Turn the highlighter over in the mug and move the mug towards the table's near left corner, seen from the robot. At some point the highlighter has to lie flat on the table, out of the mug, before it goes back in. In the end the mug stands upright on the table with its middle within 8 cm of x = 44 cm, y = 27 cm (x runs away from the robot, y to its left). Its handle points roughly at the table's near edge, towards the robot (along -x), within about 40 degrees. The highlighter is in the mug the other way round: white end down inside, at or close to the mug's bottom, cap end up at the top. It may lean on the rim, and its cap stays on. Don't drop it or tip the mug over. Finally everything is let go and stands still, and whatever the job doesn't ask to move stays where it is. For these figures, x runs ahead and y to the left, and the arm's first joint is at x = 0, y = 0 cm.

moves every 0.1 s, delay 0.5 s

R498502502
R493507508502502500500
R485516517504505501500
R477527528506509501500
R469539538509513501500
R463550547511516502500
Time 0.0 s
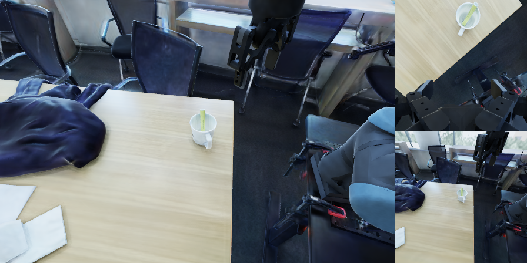C549 R530553328499600502575499567085

R460559554513519503500
R460567557514521504500
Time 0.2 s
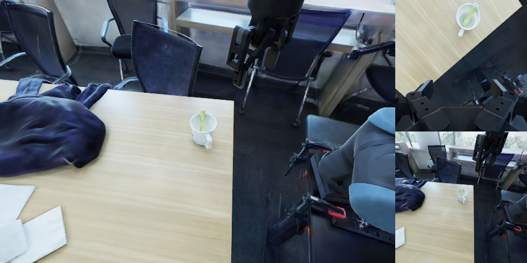C549 R529555330499600503576499565085

R462572559515523505500
R466575558516525506500
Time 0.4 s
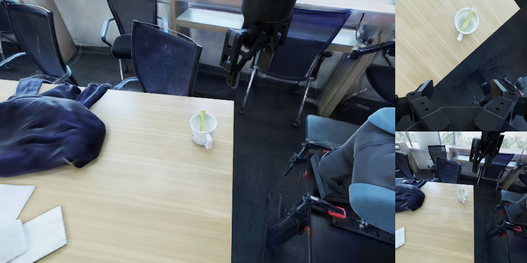C549 R526557332498600506578498563085

R472576555516525507500
R478575551516525508500
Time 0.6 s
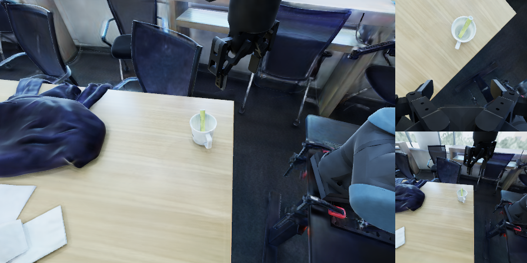C549 R521563338498599511582495557085

R485572545516525508500
R491566539515523508500
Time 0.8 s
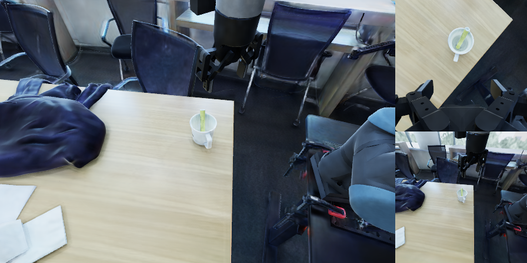C549 R516571346497599517587494549085

R497559533513521508500
R501550526511519507500
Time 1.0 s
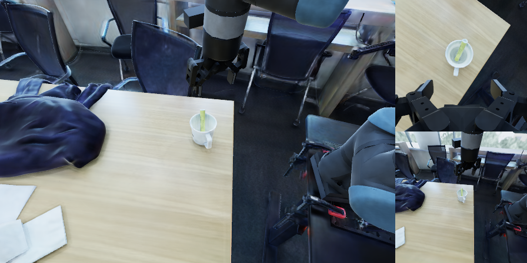C549 R511580353497597524592493540085

R503540520509515506500
R504530514507511504500
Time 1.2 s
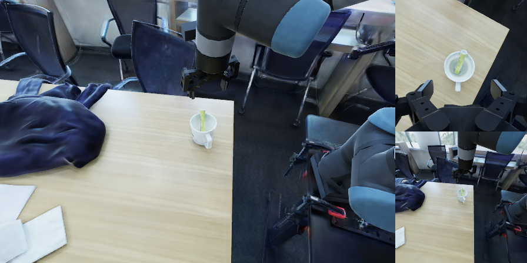C549 R509589359496595531595494530085

R504520508504507503500
R504512504503504501500
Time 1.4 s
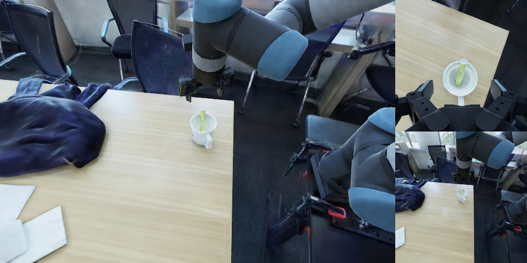C549 R507598365496592538598497518085

R503507502
R503505501
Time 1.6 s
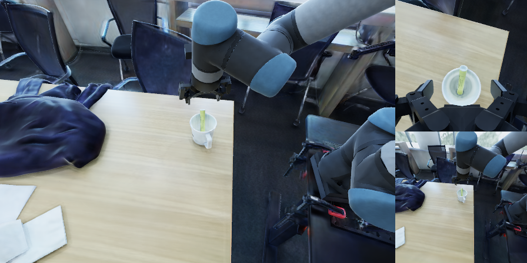C549 R507602367496591542599499512085

R502503500
R502503499
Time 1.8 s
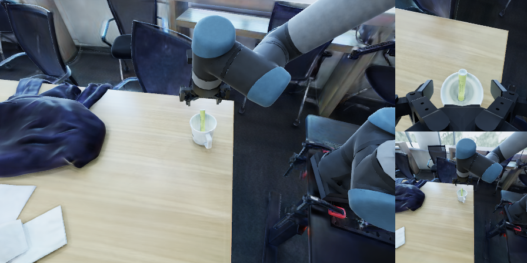C549 R507605368496590544600500508085

R502502499
R502502499
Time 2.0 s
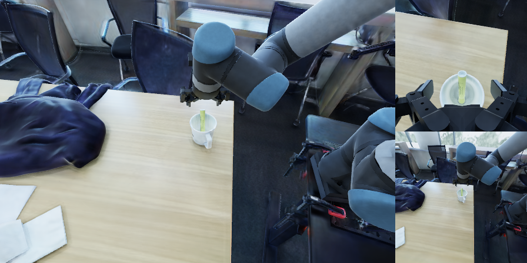C549 R508606369496589545600501507085

hold
hold
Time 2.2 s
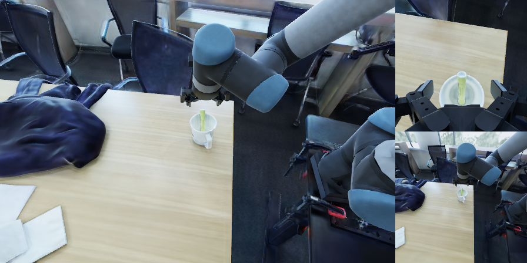C549 R508606369496589546600501506085

hold
hold
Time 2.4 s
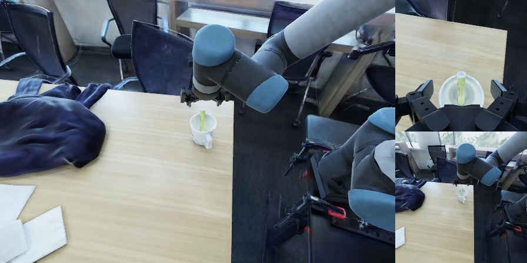C549 R508606369497589546600501506085

hold
R499504503500500501460
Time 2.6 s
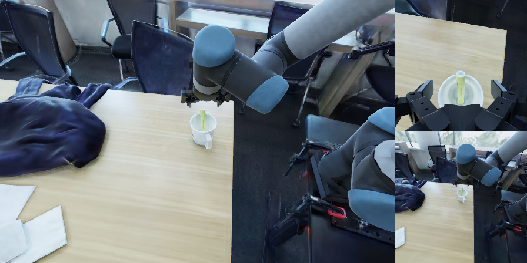C549 R508607369497589546600500506085

R498510506500500501460
R498515508500500500460
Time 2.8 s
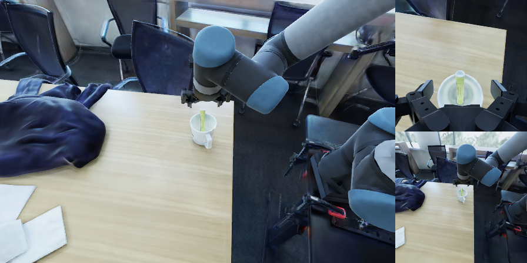C549 R508607369497589546600500506085

R498516508
R498518509499500500462
R499519510499500500475
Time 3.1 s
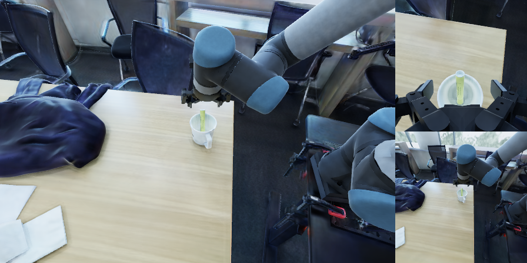C549 R508607369497589546600500506085

R499520511499500500490
R499518510500500500493
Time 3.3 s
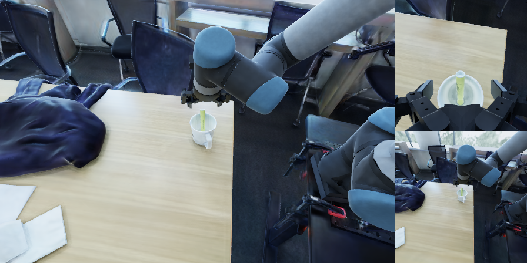C549 R508608370496589546600501506076

R499516509
R499514507
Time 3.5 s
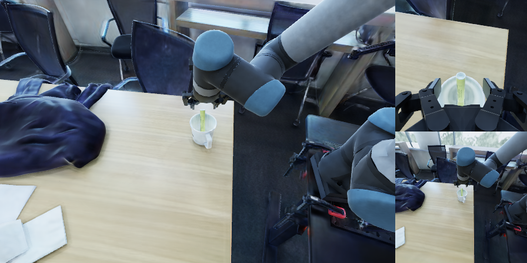C549 R508610371497589546600500506048

R500512506
R500510505
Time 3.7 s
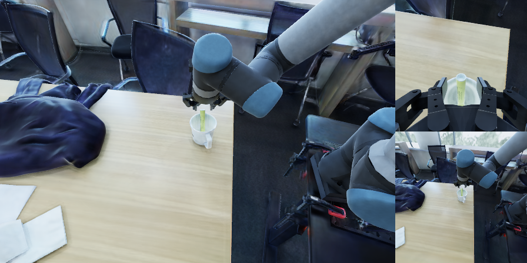C549 R508613372497589545600501506039

R500506504
R500503502
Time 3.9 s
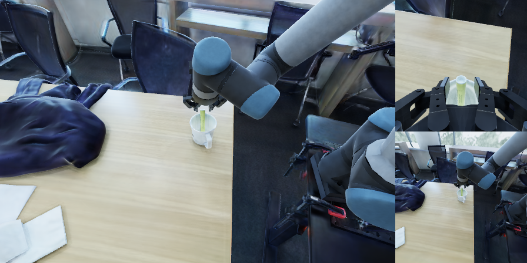C549 R507614373497589545600501506037

R500501501500500500462
R500500500500500500462
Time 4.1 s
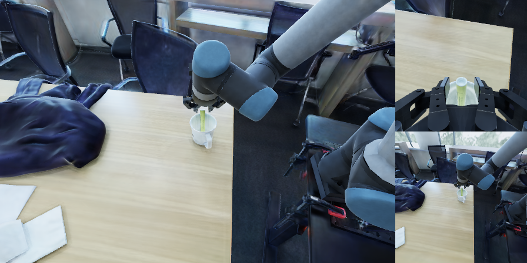C549 R507616374497589546600501506038

R500500500500500500462
hold
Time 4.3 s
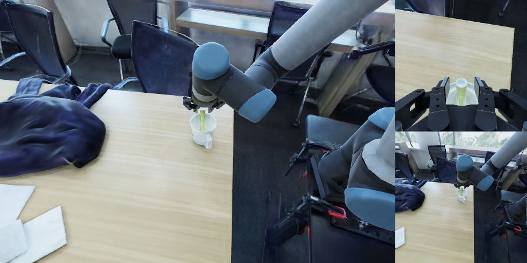C549 R507617374497589546600501506038

R500500500500500500470
R500500500500500500483
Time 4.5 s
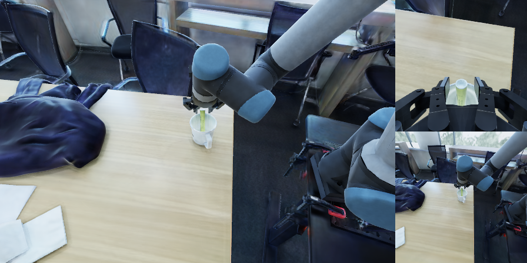C549 R507617374497589546600500506038

R500500500500500500483
R500500500500500500483
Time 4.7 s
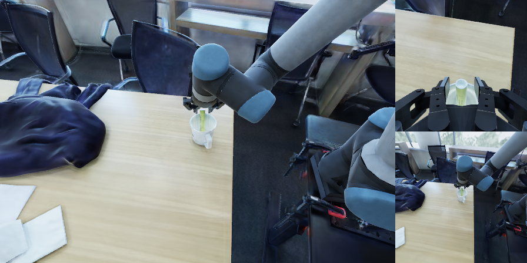C549 R507617374497589546600500506023

hold
hold
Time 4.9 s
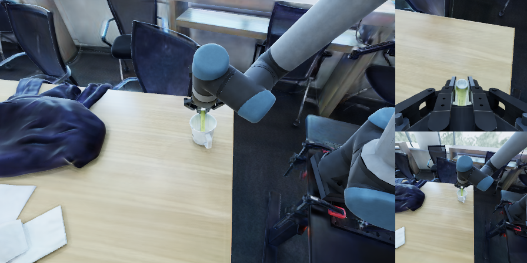C549 R507617374497589546600500506017

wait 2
R500488502
R499477505
R496464508496500500490
R493456511492500500490
R488454513484500500490
R483454514478500499490
R478459514473500499490
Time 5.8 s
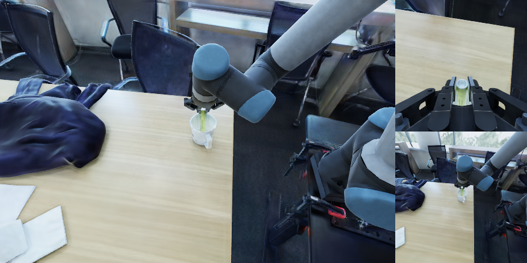C549 R507616374497589546600500506017

R474463513469500499490
R473468511468500499490
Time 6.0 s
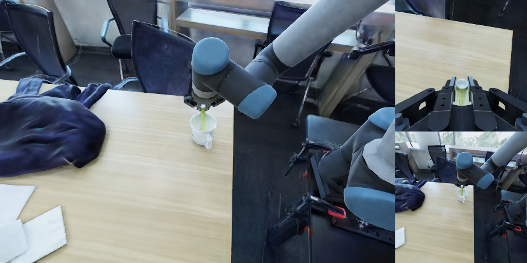C549 R507612375497590544600500506017

R473471509467500498490
R476475506466500498490
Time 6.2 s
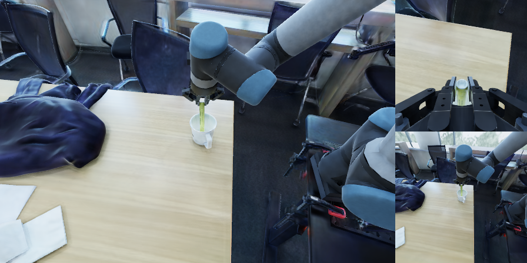C549 R505607377497593538600500506017

R479479504466500498490
R486484503474501499490
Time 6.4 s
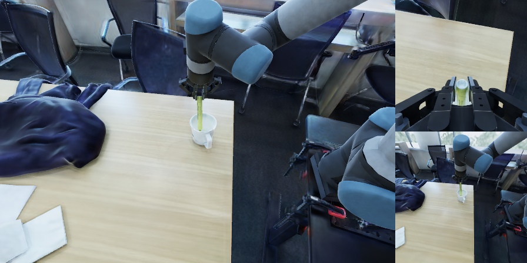C549 R503603379498596527600500506017

R491489502482501499490
R495493501490501500490
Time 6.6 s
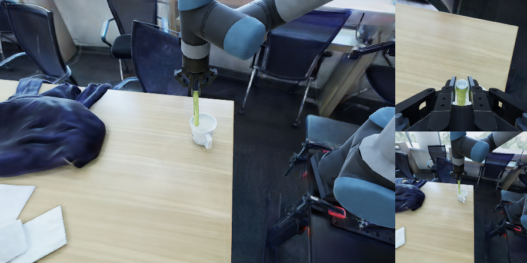C549 R499599380499599513600500507017

R497496501495500500490
R499498501
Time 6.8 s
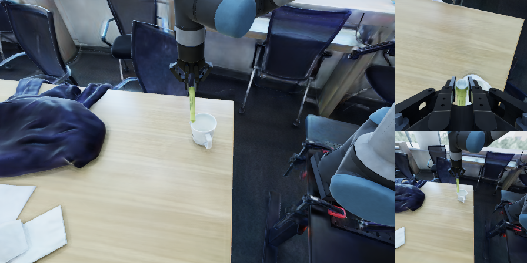C549 R496597380500600499600500507017

hold
hold
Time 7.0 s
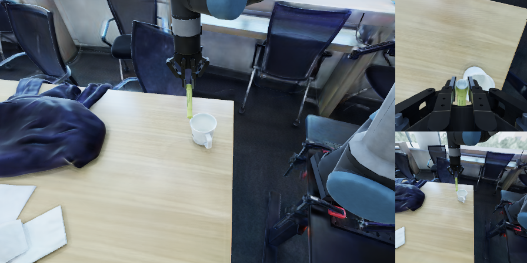C549 R495595381500599488600500506017

hold
hold
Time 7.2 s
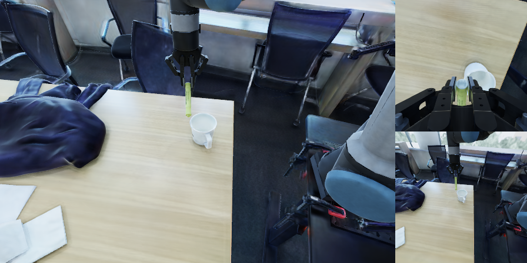C549 R494594381500599484600500506017

hold
hold
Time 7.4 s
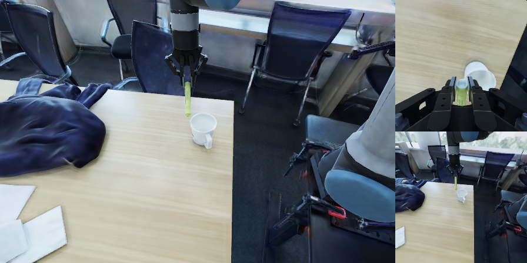C549 R494594381500599483600501506017

R494510499498500500490
R481534495493500500490
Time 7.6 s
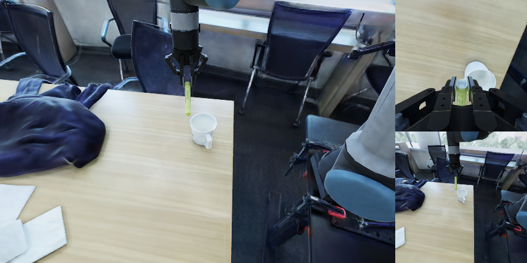C549 R494594381500599483600501506017

R464568489486500499490
R450602480479500499490
R457589481481500499490
R456604474479500499490
R461604471479500498490
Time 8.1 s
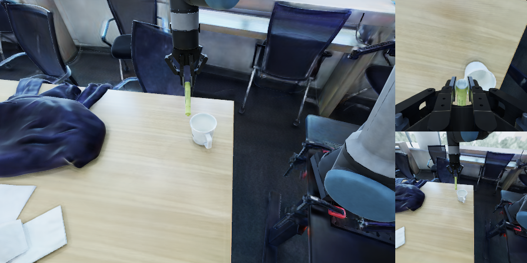C549 R493597381501598481600501506017

R468592472482500498490
R477568478487500499490
